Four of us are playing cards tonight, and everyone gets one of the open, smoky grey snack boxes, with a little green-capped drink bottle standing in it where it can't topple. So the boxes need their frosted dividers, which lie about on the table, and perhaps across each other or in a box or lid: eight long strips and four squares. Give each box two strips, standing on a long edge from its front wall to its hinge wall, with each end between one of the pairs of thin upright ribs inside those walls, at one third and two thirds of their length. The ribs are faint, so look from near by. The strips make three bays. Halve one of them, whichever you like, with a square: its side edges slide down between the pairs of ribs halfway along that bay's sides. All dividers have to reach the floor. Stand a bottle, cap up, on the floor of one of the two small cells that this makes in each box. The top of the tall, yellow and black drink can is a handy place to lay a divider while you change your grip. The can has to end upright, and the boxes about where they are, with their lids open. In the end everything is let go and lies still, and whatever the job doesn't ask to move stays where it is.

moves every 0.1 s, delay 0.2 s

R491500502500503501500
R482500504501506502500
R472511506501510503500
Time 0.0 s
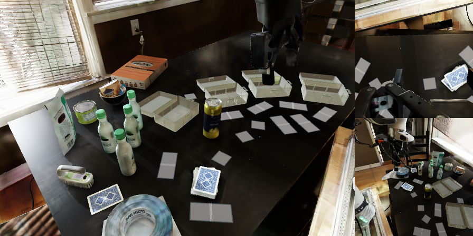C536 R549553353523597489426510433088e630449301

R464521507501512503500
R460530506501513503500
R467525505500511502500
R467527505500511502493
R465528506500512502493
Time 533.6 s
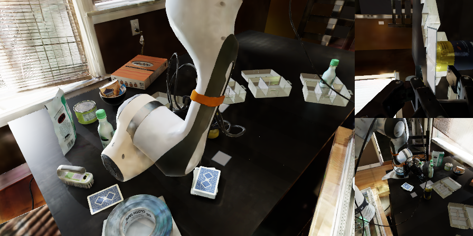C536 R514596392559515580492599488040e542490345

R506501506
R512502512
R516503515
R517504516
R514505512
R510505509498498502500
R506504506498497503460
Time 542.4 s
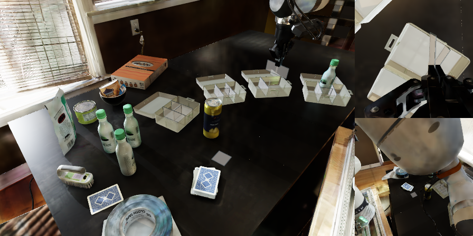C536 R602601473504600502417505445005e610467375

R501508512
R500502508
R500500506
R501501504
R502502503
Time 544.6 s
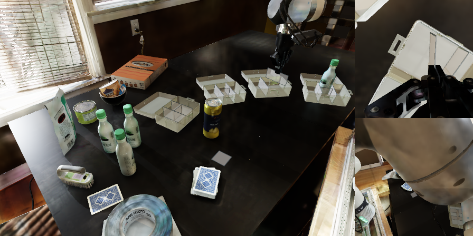C536 R604611477501600495417498445005e610476384

R501504502
R501502502
R501501502
R501501502
R501501502
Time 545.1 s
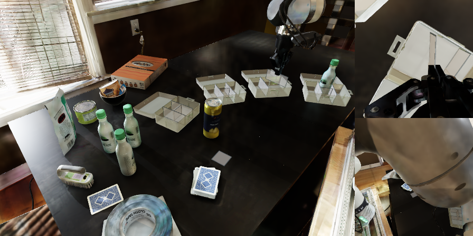C536 R605613477501600495417498445005e610477385

R501501502
R502501502
R502501502
R502501501
hold
hold
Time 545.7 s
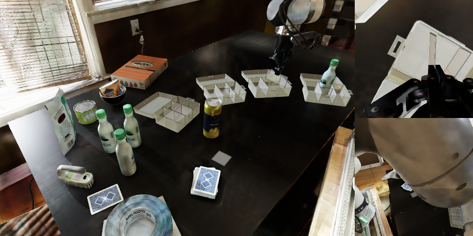C536 R605613477502600495416499446005e610477385

hold
hold
hold
hold
hold
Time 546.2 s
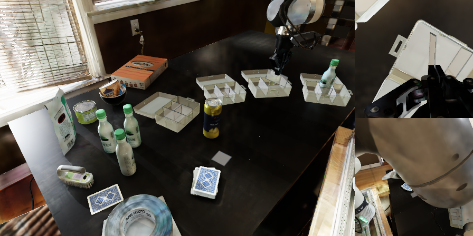C536 R605613478502600495416499446005e610477385

R500500499500507500495
R500501498500514501495
R499502498500520501495
R498502498500524501495
R496502498500526502495
R494502498499526502495
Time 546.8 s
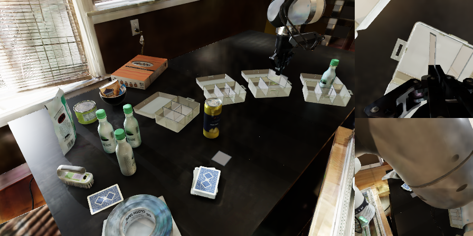C536 R606613478503600496410500457005e610477385

R494502498499526502495
R495502499499526502495
R495501499500519502495
R495500499500512502495
R495500499500506503495
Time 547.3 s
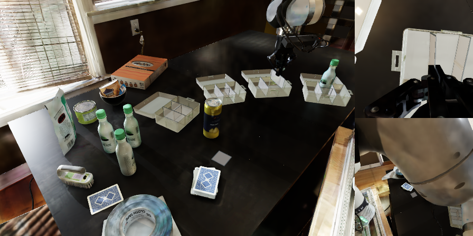C536 R606614478502600495401501486005e608478386

R495500499499504503495
R496500499499503503495
R496500499499502503495
R497500499
R497500499
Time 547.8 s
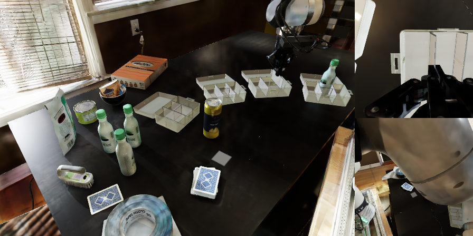C536 R605614478501600495400500494005e608478386

hold
hold
hold
hold
hold
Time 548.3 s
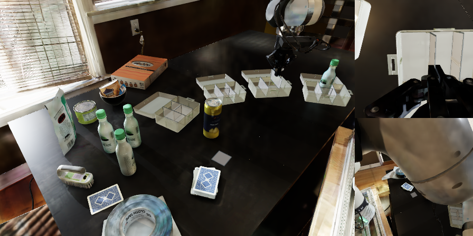C536 R604614478499600495400499495005e607478386

hold
hold
hold
hold
hold
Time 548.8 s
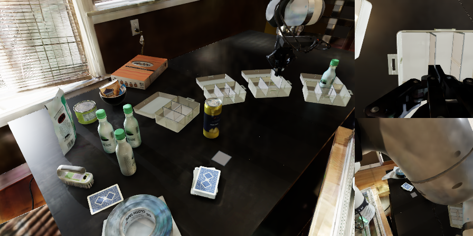C536 R604614478499600495400499494005e607478386

R501500500
R501500500500501499495
hold
hold
hold
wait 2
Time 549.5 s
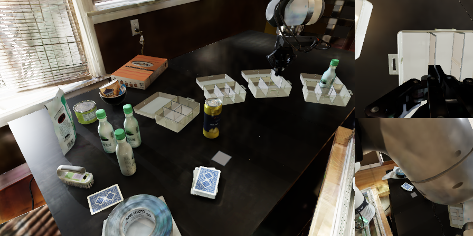C536 R605614478499600495400499494005e607478386

hold
R500501500
R500503500
R500503500
R501502500
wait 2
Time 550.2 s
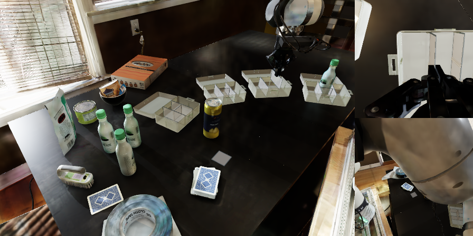C536 R604614477499600494400499495005e607478386

hold
R501501501
hold
R500502501
R500502501
R500503501
R500503501
R500503501
R500503501
R500503502
R500503502
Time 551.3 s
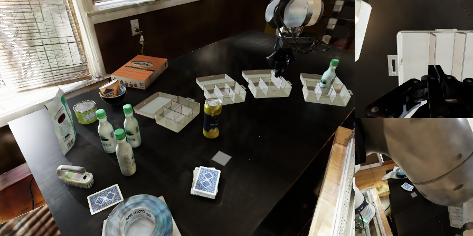C536 R605615477500600494400499495005e607479386

R500502502
R500502502
R500503502
R500504502
R500505502
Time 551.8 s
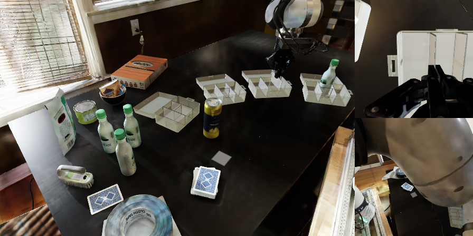C536 R605616477500600493400499495005e607479387

R500505502
R500504502
R500502503
R500501503
R500500503
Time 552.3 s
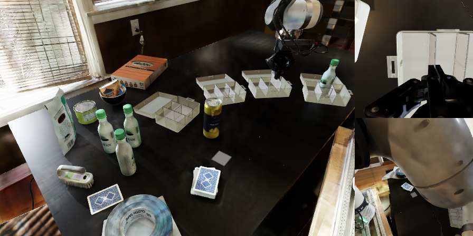C536 R605618477500600494400499495005e607480387

R500500502
hold
hold
hold
hold
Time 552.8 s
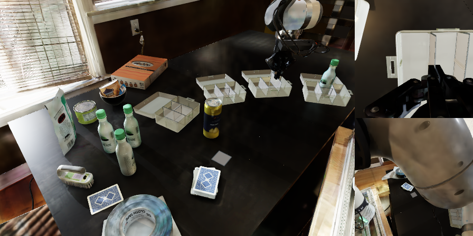C536 R605618478500600494400499495005e607480387

hold
R500503499
R500507499
R500510499
R500511499
R500509499
R500508500
R500508500
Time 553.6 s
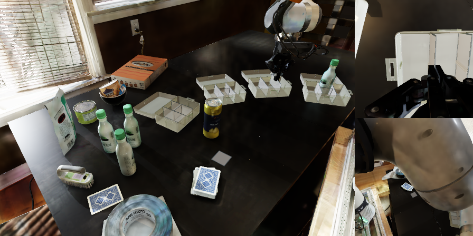C536 R605620477500600495400500495005e607481388

R500506501
R500506501
R500506501
R500505501
R500503501
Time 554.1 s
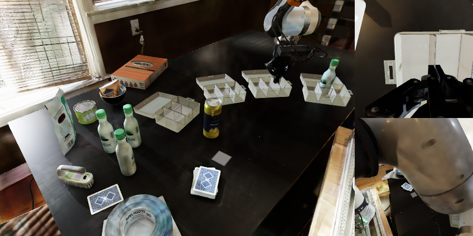C536 R605623477500600495400500495005e607483389

R500503501
R500503501
R500503501
R500503500
R500503500
R500503500
R500503500
R500503500
R500503500
R500503499
R500503499
R500503499500500501523
R500503499500500501523
R500502499500500501522
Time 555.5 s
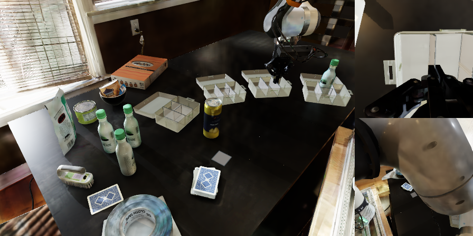C536 R605623478500600495400500495005e607483389

R500499501500500501513
R499494502
R499491502
R499492500
R499494498
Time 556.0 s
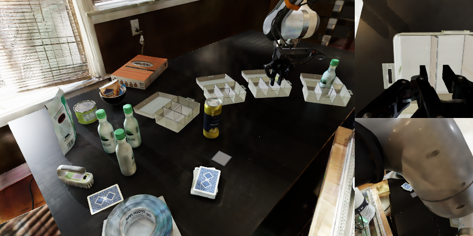C536 R605626478500600495400500495028e607485390

R499495496
R499496495
R499497495
R499498494
R500496494
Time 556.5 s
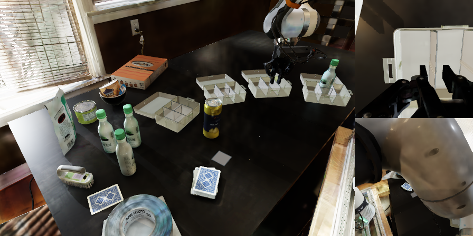C536 R605624479499600496400499495028e607485390

R500493494
R500484495
R500477496
R497471486500502500500
R493467475500504500500
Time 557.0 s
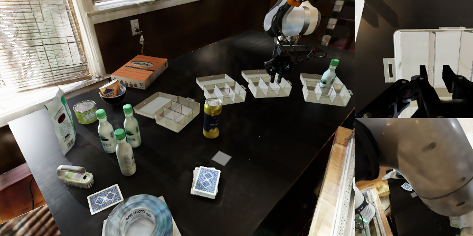C536 R605622478499600495400499495028e607483389

R489476461500506500500
R485484452500508500500
R483492447500509499500
R485497459502508499500
R485498460503509499507
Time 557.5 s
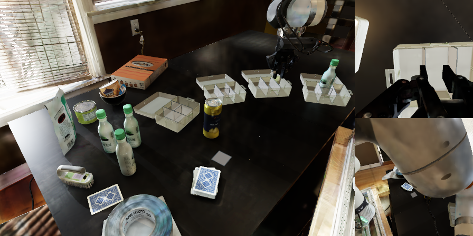C536 R602614469499600494400499498028e607474382

R486498460503509499507
R486498456503510500506
R489498464503509500500
R488497463504509499500
R488496462504510499500
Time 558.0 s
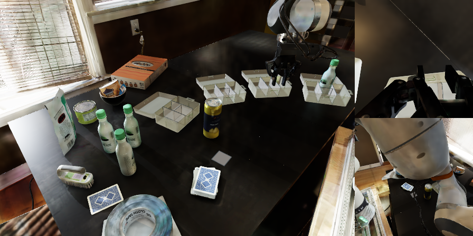C536 R597614453499600493400499506035e605466375

R486497458504510499500
R488496466504509499500
R488496465504509499506
R487495465504510500506
R486496461504510500500
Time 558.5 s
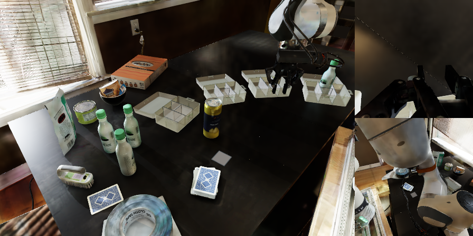C536 R592614438499600494401500513036e603460368

R488496468504509500500
R485496468504509500500
R481495468504510500500
R477496465504510500500
R480496472503509500500
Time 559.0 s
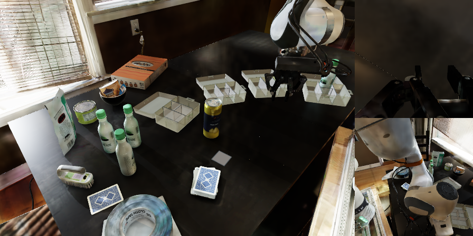C536 R587614424499600494402500521042e601456361

R477495472504509500506
R473495473504510500506
R469496470504510500500
R473496476504509500500
R470496477504509500500
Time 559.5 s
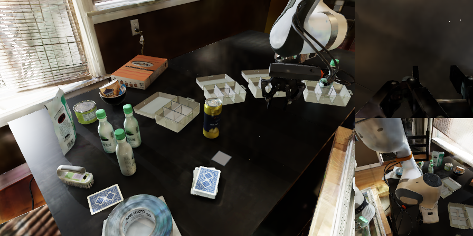C536 R580614411500600495404501529048e598453355

R467496478504509501500
R463496477504510501500
R468497482503508501500
R466497482503509501505
R464498482503509501505
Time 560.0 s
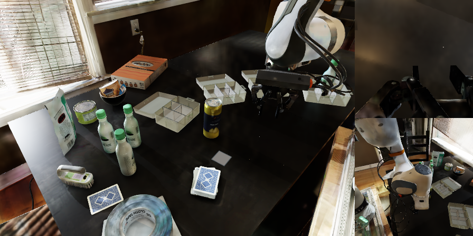C536 R569614400500600496407502537048e595452350

R459498480504510501500
R465498484503508501500
R463500483503508501500
R463501483503509501500
R459502481503510501500
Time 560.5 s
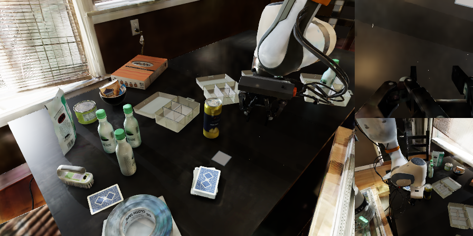C536 R557614391500600496410502544053e591452346

R464503485503508501500
R463507485503508501506
R461510485503508501506
R459514484503509500505
R462514488503507500500
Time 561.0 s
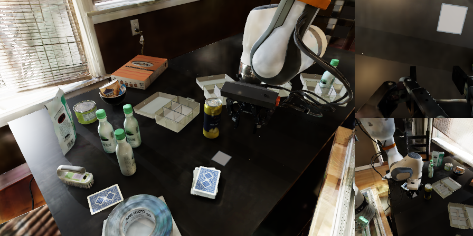C536 R545613382500600497414502551056e586452343

R466518493503507500500
R471519498502506500500
R475520502502506500500
R478519504502506501500
R480517505503505501500
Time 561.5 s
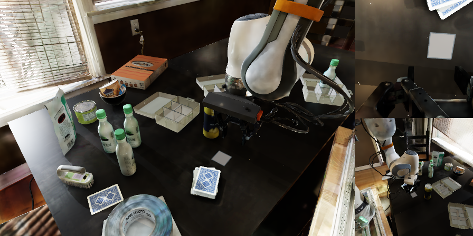C536 R535617374501600498418502557059e580454342

R482515505503504501500
R482514504503504501500
R483513505502504501500
R483512505502504501500
R484512506502504501500
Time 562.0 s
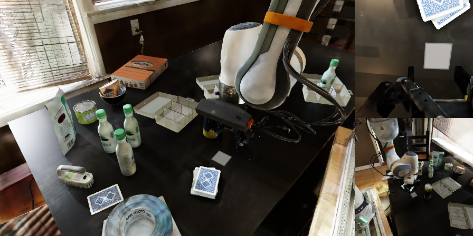C536 R532620372501600498420502559059e575456344

R485510506502504501500
R487509506502503501500
R488507507503503501500
R490506508503503501500
R490506508503503501500
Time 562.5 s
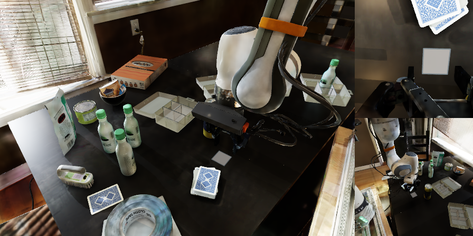C536 R530622371501600498420502561059e573458344

R491506509502503501500
R492506507
R495505506
R497503503
hold
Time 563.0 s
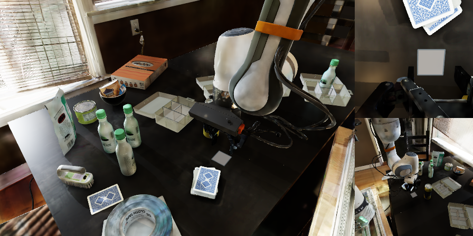C536 R528623373500600499422501562059e571459344

hold
R500498499
R501498499
R501498499
R501498499
R501498499
R501498499
R501498499
R501498499
R502507500
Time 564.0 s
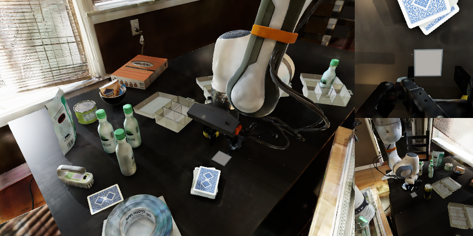C536 R527624373500600500422500563059e569460345

R504515500500498500500
R505520500
R505521500
R504522500
R502520501
R500519502
R498518503
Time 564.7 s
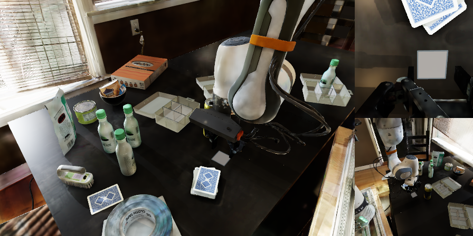C536 R528628373500600500422500563059e566463347

R498518503
R497516503
R497515503
R497514502
R497512502
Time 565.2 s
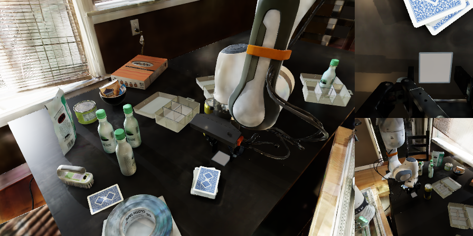C536 R529632373501600500422500563059e563466348

R498510502
R498508502
R498507502
R498506502
R498506502
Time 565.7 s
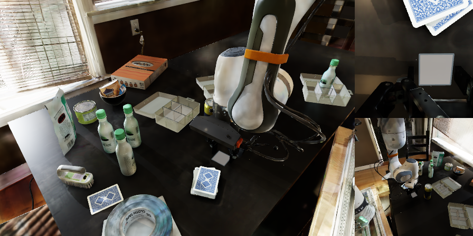C536 R529634373501600501422500563059e562467349

R498506501
R498505501
R499503500
hold
hold
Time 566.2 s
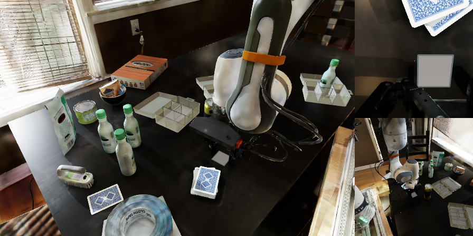C536 R528635374500600500421500562059e562468351

hold
hold
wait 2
R500499500500500500460
R500499500500500500460
R501499499500500500460
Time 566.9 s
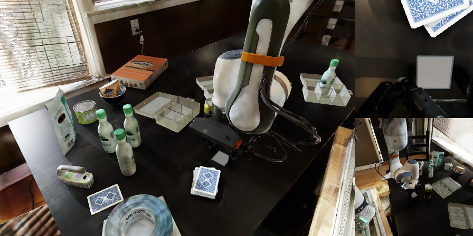C536 R528635374500600500421500562058e561469351

R503501499500500500460
R503501499500500500460
R503501499500500500460
R502500499
R502500499
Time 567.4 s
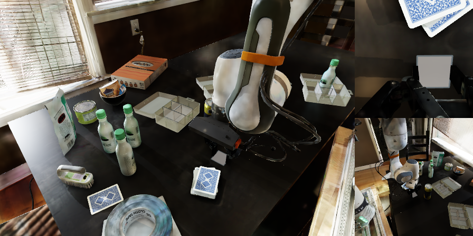C536 R528635374500600500421500562048e562468351

R502500499
R502500499
R502492499
R502485499
R502471501500492499490
R500457504500484500490
R500447508500478499490
R502441511500474499490
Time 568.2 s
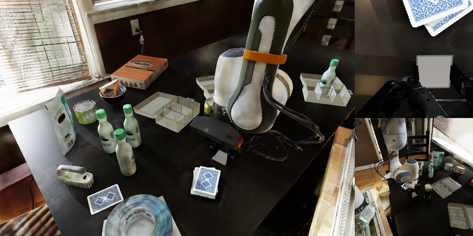C536 R528633374499600500419499559048e563467350

R504439512500473499490
R505440513500472498490
R505441512500471498490
R505443513500471498490
R505444514500471498490
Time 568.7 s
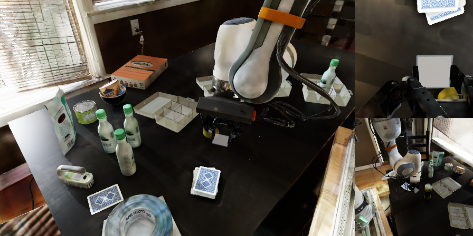C536 R527617378498600500405498532048e577456344

R505446517501472498490
R503450523501472498490
R501454528500472498490
R499466536500472498490
R498477542500473498490
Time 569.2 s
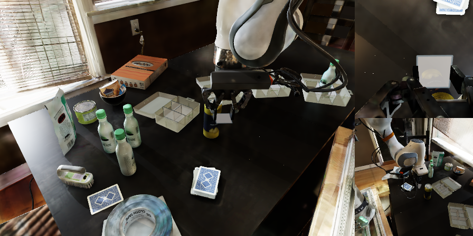C536 R528600384498600500400498496048e589449337

R498487533499481498490
R498493533499483498490
R497497531499484498490
R496498531499484498490
R496498527499488497490
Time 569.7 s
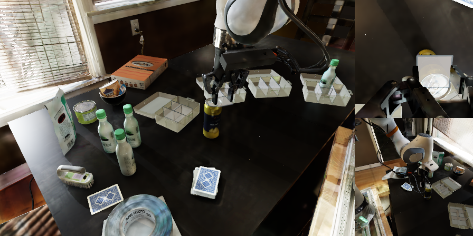C536 R528594395498600501405498468048e592449337

R497502522499489497490
R497504518499490497490
R497506515499491497490
R498506515499492497490
R497505515500492498490
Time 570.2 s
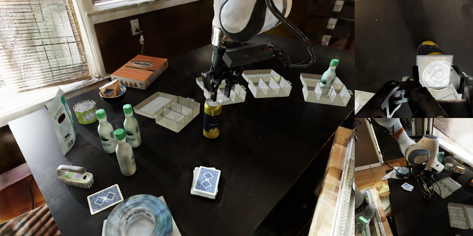C536 R528595401498600500411498454048e590450341

R497505516500492498490
R497505516500492498490
R497503515501494498490
R496501513501496499490
R496499512
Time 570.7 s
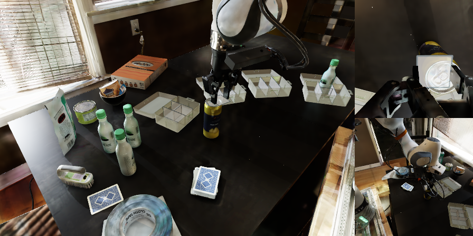C536 R528598403499600499416498446048e588452344

R496497511
R496496511
R496496511
R497497510
R499499507
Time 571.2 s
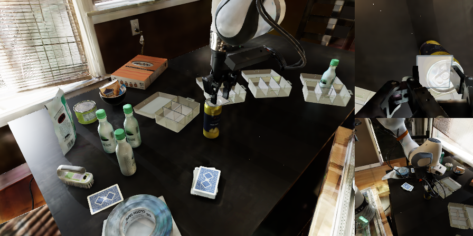C536 R528599404499600499417498444048e587452345

R501500503
hold
R501500498
R500499497
R500499497
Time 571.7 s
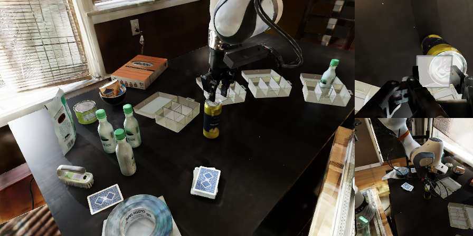C536 R527598407499600500418499443048e586453346

R500499498
R500499498
R499499498
hold
hold
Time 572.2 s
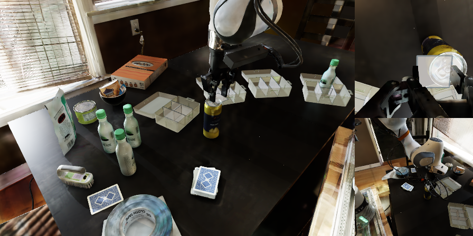C536 R527598407500600500418500443048e586453346

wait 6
R501500500
R502502500
R502502500
R502502500
R501502500500500500518
R501502499500500500518
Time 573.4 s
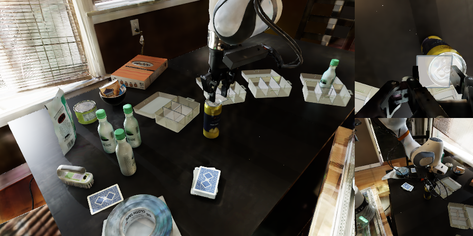C536 R527598407500600500417500444048e586453346

R501502499500500500518
R501502499500500500512
R501502499
R501502499
R501502499
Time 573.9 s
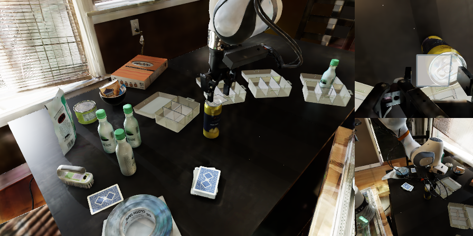C536 R527598407500600500417500444066e586453346

hold
hold
hold
hold
hold
